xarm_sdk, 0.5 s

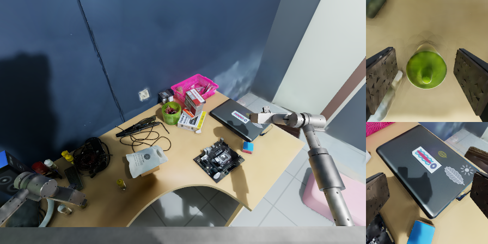R 727 -397 216, 73 0 -68, 0 -100 0, 78. L 359 467 67, 14 -3 -99, -19 -98 1, 53. Base. Camera 83 -1 862, 69 0 -73, 0 -100 0
right.set_servo_cartesian([727.3, -397.3, 216.2, 179.9, -47.2, 0.3])
right.set_gripper_position(849)
left.set_servo_cartesian([359.2, 466.8, 66.7, 179.7, -8.5, -11.1])
left.set_gripper_position(582)
base.move(0.0, 0.0, 0.0)

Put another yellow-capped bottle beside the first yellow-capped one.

left.set_servo_cartesian([361.3, 464.2, 95.7, 179.5, -8.6, -11.2])
left.set_gripper_position(587)
